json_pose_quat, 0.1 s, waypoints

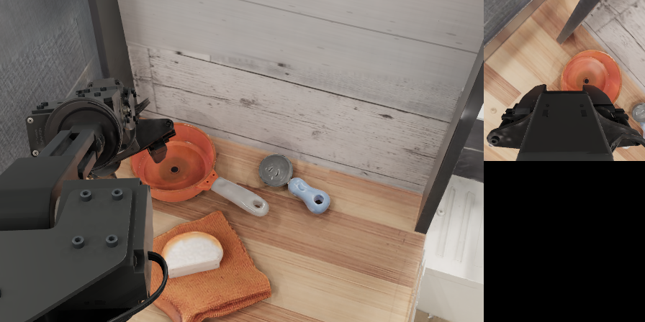R 332 143 62, 36 13 -93, 69 -71 17, 39. Camera -6 -95 616, 55 20 -81, 34 -94 0
{"arm": {"position": [0.332, 0.143, 0.062], "rotation": [0.010, 0.904, 0.382, 0.193], "gripper": 0.039}}

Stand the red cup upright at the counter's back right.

{"arm": {"position": [0.336, 0.144, 0.048], "rotation": [0.009, 0.905, 0.380, 0.189], "gripper": 0.038}}
